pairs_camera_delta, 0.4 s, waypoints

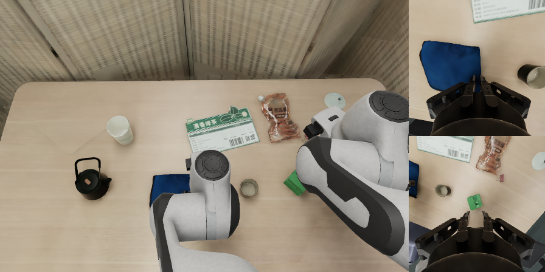R 306 85 757, 1 41 91, 89 -43 18, 32. L -2 188 862, -5 40 91, 99 -11 11, 10. Camera 903, -1 -41 -91

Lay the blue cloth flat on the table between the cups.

R: position x=+0 y=+0 z=+0 rotation rx=+0.0 ry=+0.0 rz=+0.0 grip=-1 | L: position x=+29 y=-11 z=+9 rotation rx=-0.9 ry=+1.1 rz=+3.7 grip=-10
